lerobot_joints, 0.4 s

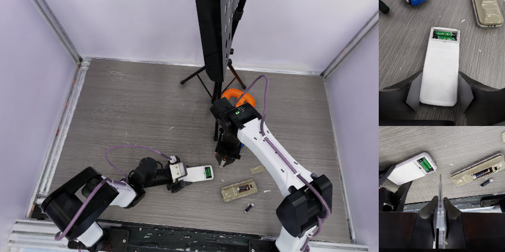R joints 32 113 100 -80 -2 46, 270 -97 123, -7 1 -100, -24 -97 1, 10. L joints -36 104 21 59 34 13, 238 18 20, 28 -90 -33, -95 -30 2, 56. Camera 61 6 892, 40 2 -92, 7 -100 1
{"right_j1.pos": 31.7, "right_j2.pos": 112.9, "right_j3.pos": 100.3, "right_j4.pos": -80.3, "right_j5.pos": -2.4, "right_j6.pos": 45.9, "right_grip.pos": 11, "left_j1.pos": -36.5, "left_j2.pos": 103.9, "left_j3.pos": 21.1, "left_j4.pos": 59.4, "left_j5.pos": 33.6, "left_j6.pos": 12.8, "left_grip.pos": 64}

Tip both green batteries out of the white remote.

{"right_j1.pos": 33.0, "right_j2.pos": 113.3, "right_j3.pos": 100.2, "right_j4.pos": -79.7, "right_j5.pos": -2.4, "right_j6.pos": 47.6, "right_grip.pos": 0, "left_j1.pos": -37.5, "left_j2.pos": 102.4, "left_j3.pos": 19.5, "left_j4.pos": 63.4, "left_j5.pos": 27.1, "left_j6.pos": 9.0, "left_grip.pos": 18}
